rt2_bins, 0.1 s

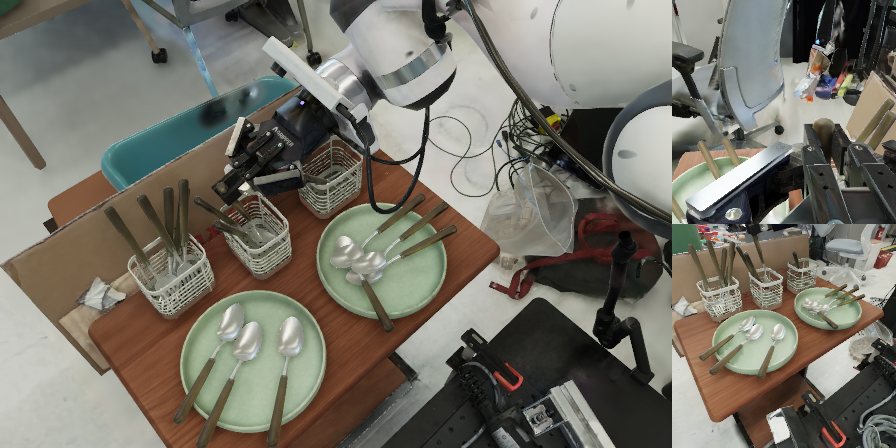R 664 83 233, -1 97 -26, 100 1 -2, 15. Camera 236 252 822, 42 -35 -84, -64 -77 0

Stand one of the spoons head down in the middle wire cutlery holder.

0 128 127 124 128 128 128 255
